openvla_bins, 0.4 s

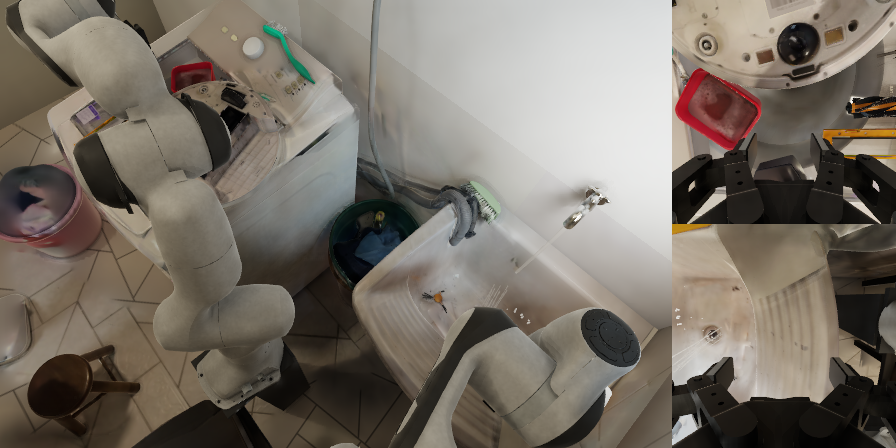R 311 286 759, -1 48 88, -75 58 -33, 85. L -496 -388 1032, 11 33 94, -73 67 -15, 48. Camera 1300, 0 -46 -89

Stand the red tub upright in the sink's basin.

128 128 128 128 128 128 255 148 116 154 145 152 186 145
